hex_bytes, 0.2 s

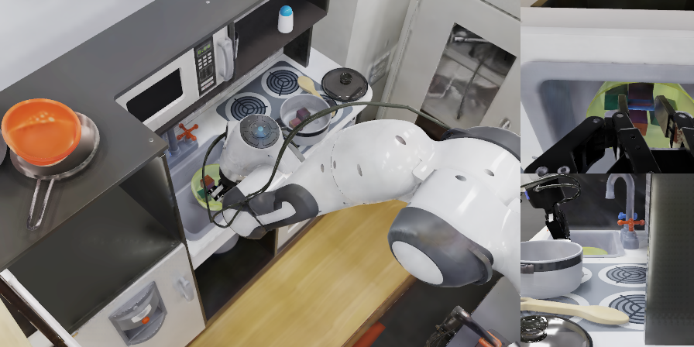R -77 1042 673, -22 94 25, -69 3 -72, 32. Camera 1031, 0 82 57, 100 0 0

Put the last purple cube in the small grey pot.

80880680E800800800A56
